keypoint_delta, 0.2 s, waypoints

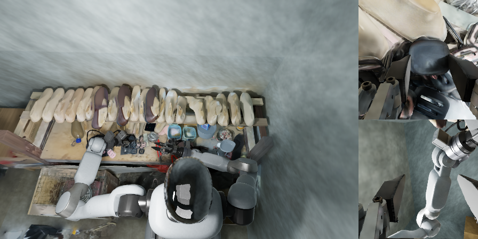R -160 1136 451, -92 -39 10, -40 91 -8, 61. L -352 1287 561, 49 74 46, 68 0 -73, 43. Camera 1340, 0 87 49, 100 0 0

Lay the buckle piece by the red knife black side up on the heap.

R500500500502496500498504499 L498504498485502516513502484
